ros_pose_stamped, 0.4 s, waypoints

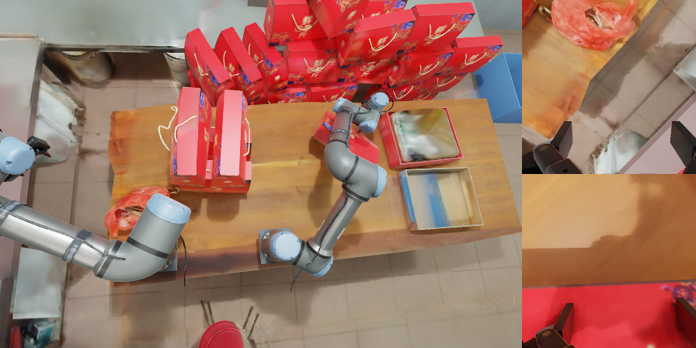R 628 -768 113, -2 2 -100, -58 -82 0, 88. L 305 568 575, 0 0 -100, -65 76 0, 88. Camera 13 -13 1515, 24 -15 -96, -6 -99 13
right_pose: {position: {x: 0.6275, y: -0.7676, z: 0.1132}, orientation: {x: -0.953, y: 0.303, z: 0.013, w: 0.004}}
right_gripper: {position: 0.0876}
left_pose: {position: {x: 0.3049, y: 0.5677, z: 0.5750}, orientation: {x: -0.347, y: 0.938, z: 0.000, w: 0.000}}
left_gripper: {position: 0.0876}

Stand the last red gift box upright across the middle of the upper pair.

right_pose: {position: {x: 0.6344, y: -0.7724, z: 0.0996}, orientation: {x: -0.953, y: 0.302, z: 0.018, w: 0.006}}
left_pose: {position: {x: 0.3050, y: 0.5677, z: 0.5750}, orientation: {x: -0.348, y: 0.938, z: 0.000, w: 0.000}}
